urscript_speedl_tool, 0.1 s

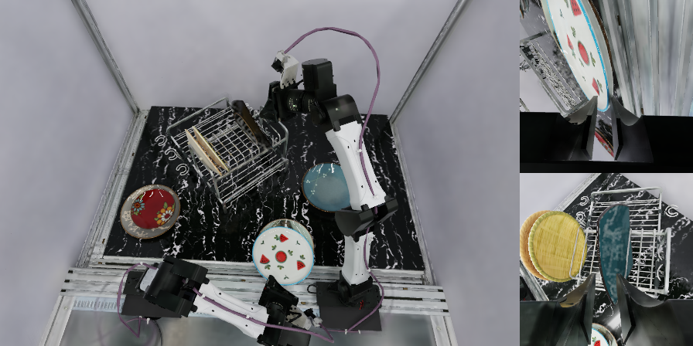R 24 597 560, -72 45 54, 67 24 70, 22. L 44 923 160, 27 69 67, -29 72 -62, 15. Camera 994, 1 86 51, 100 -1 0

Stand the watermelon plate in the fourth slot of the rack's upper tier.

speedl(in_tool([0.000, 0.000, 0.000, 0.00, 0.00, 0.00]), a=5) # right
rq_move(192) # right
speedl(in_tool([0.004, 0.001, -0.003, 0.01, 0.01, -0.06]), a=5) # left
rq_move(213) # left
